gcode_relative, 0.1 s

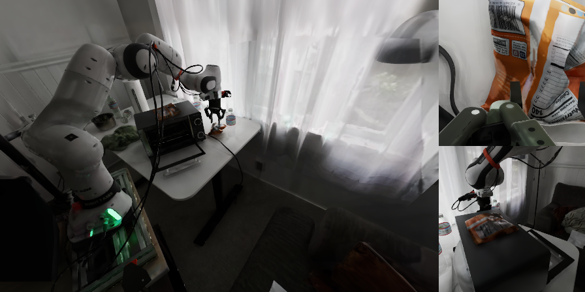R 672 249 86, -5 0 -100, 59 -81 -3, 47. Camera 154 -578 657, 42 66 -62, 81 -58 -7

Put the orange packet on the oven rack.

G91 G1 X0.3 Y-0.8 Z-2.7 A-0.1 B0.2 C-0.2 S46.8
